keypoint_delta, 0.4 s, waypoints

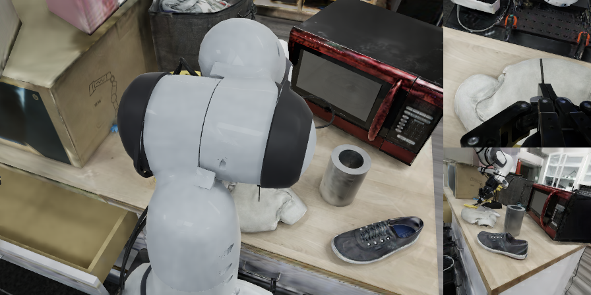R 94 729 518, -6 80 -60, -100 -1 8, 2. Camera 854, 0 76 66, 100 1 0

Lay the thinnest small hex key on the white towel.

R555557496476452453485450453
